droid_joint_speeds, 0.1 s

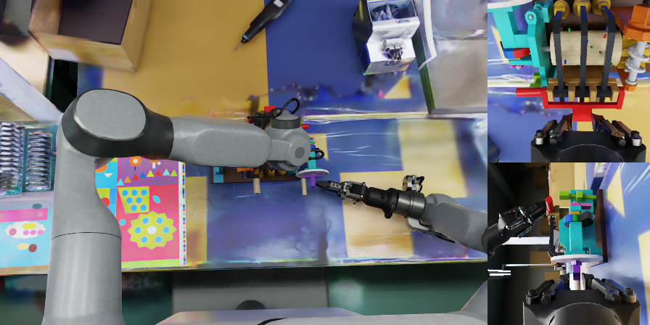R joints -22 41 -84 50 125 -20 -82, 365 -181 65, 28 96 -4, 0 -4 -100, 21. L joints 158 86 -87 -84 39 13 59, 543 -57 127, 55 1 -83, -1 100 0, 30. Camera 136 23 1135, 26 -1 -96, -3 -100 0

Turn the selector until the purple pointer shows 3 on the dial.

[0.00, -0.03, 0.00, -0.01, -0.01, -0.01, -0.04, 0.76, 0.00, 0.01, 0.02, 0.00, 0.00, 0.00, 0.04, 0.50]
